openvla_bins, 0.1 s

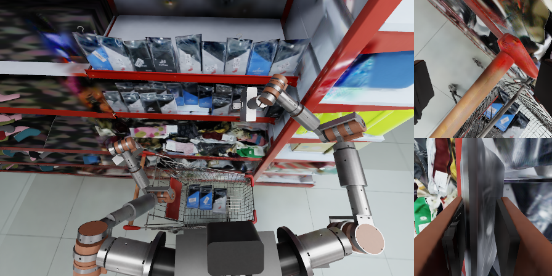R 167 -151 931, -16 -6 99, 3 -100 -5, 17. L -418 106 1091, -4 20 98, 76 -64 16, 72. Camera 1538, 0 -48 -88

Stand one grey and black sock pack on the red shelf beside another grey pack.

128 129 129 128 128 128 45 128 128 128 128 128 128 255
